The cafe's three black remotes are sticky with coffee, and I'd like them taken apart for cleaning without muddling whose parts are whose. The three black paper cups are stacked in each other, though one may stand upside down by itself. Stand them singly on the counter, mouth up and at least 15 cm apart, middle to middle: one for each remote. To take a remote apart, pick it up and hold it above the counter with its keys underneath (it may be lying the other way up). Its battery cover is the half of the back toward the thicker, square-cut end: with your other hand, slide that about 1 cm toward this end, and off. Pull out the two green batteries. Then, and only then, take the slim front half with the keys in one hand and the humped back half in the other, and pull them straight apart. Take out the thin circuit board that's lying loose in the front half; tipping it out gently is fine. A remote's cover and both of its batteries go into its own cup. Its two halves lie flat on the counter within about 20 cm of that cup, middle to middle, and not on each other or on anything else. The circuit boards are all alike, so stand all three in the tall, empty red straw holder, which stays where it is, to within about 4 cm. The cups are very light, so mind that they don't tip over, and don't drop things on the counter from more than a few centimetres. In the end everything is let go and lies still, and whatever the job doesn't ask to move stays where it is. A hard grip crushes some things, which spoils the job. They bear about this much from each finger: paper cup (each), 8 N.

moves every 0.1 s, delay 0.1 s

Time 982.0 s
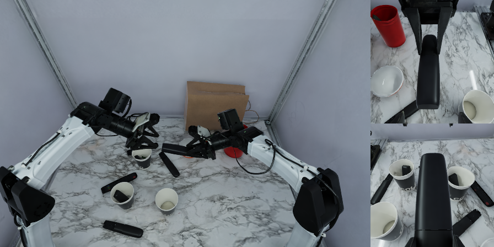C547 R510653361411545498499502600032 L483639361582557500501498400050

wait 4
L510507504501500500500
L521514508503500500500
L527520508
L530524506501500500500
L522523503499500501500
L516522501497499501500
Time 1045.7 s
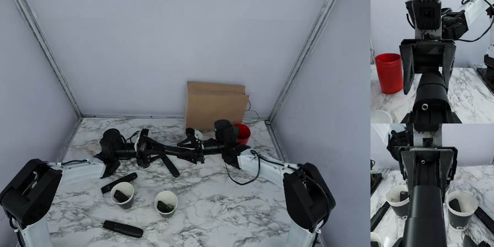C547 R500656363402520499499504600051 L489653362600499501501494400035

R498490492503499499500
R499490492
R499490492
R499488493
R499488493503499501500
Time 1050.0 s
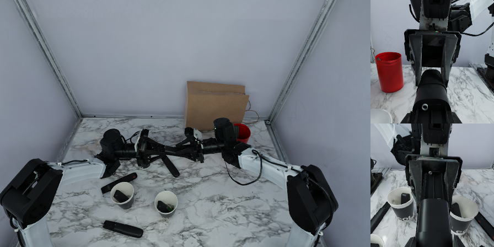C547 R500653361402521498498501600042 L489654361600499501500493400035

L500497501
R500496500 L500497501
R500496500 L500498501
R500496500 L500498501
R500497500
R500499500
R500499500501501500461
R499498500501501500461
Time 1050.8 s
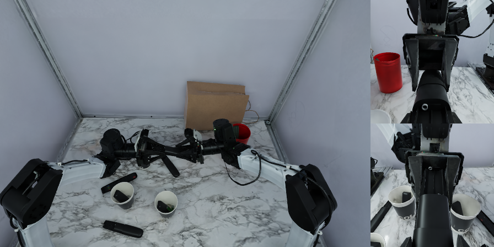C547 R500655361402521497497502600036 L489654361600499500500493400035

R499498501501501500465
R499498501501501500465
R499498501501501500465
R499498501
R499498501
R499498501
R500498500
R500498500
R500498500
R499498500
R500498500
R500498500
R500498500
R500498500
R500498500
R500498500
R500498500501500500514
R499498500501500500507
R500498500501500500506
R501498499
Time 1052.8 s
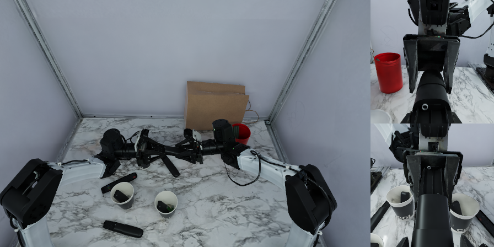C547 R499655361402521498499501600043 L489654361600499500500493400035

R504497501
R504497501
R504498501
R504496501
R504495501
R502496500
R501497499
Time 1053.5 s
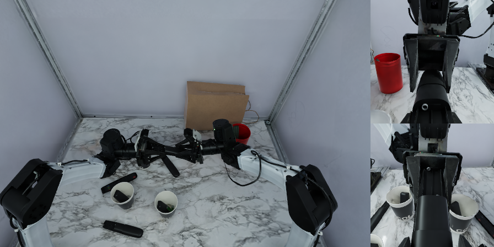C547 R500654361402521499499501600042 L489654361600499500500494400035

R500498498
R500498499
R500498498
R500498499
R500498500
R500497500
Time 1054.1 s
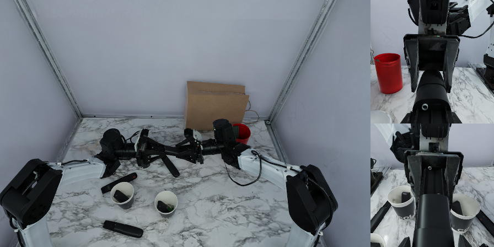C547 R500654361402521498498502600042 L489654361600499500500494400035

R500497501
R500497501
R500497501
hold
hold
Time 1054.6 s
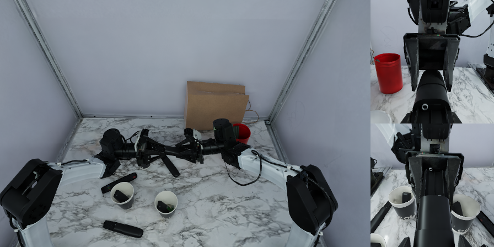C547 R500654361402521498498502600042 L489654361600499500500494400035

hold
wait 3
R500499500
R500499500500500500460
R500499501500500500460
R500499501500500500466
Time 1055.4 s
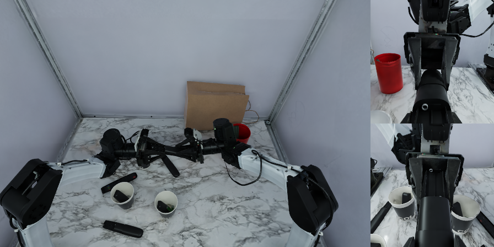C547 R500653361402521498498501600034 L489653361600499501500493400035

R500499501500500500466
R500500501500500500466
hold
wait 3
R502495499499500499490 L498507500501500499490
R505489498497500498490 L496512499503500498490
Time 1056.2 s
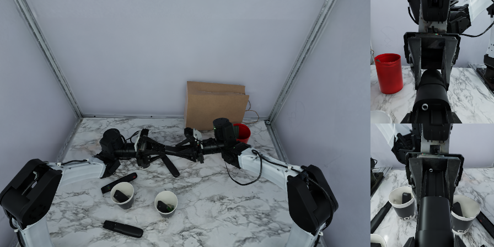C547 R500653361402522497498501600034 L489653361600498501501494400035

R506480497498500499490 L494522498
R507474496 L493533496501501500490
R514476498500500501490 L487539498497501502490
R521477502 L480544501493500504490
R520478503503501503490 L481544502491500506490
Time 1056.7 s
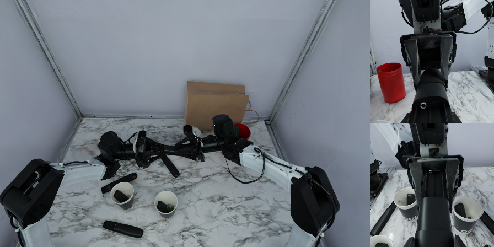C547 R500649359403523495495504600034 L489652359600494500500502400035

R519481505503502502490 L482541504490500506490
R509492501 L490530505493500504490
R498503494 L496526501494501503490
R496508493498498499490 L498526500494501503490
R496507493 L498526500494500503490
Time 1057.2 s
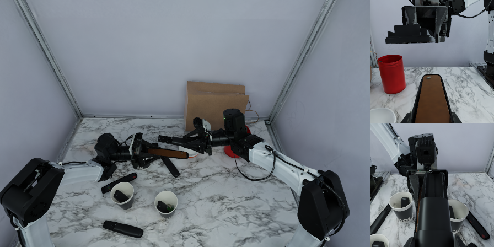C547 R506642363402520500500500600034 L485657360600496501500498400035

R496507494 L497523500494500503490
R496507495 L497515500496500502490
R498507497 L498504501
R500507499 L499499502
R501507499 L499499501
